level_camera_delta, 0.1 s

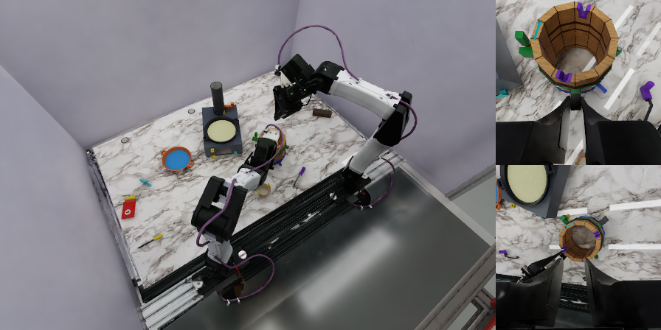R 123 699 671, -45 82 35, 83 24 51, 34. L 80 849 577, 27 50 82, 95 -1 -30, 14. Camera 940, 0 85 53, 100 0 0

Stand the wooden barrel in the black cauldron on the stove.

R503516509527479511501 L500500500500500500487
